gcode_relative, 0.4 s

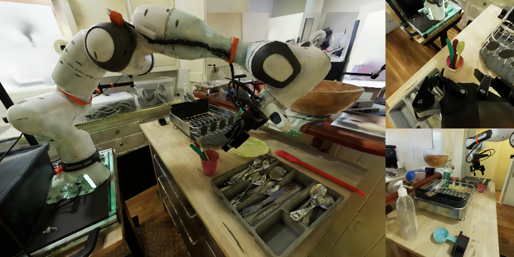R 489 -317 146, -43 46 -78, 73 68 -1, 85. Camera 182 -650 426, 42 79 -44, 87 -49 -5

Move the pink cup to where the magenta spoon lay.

M2
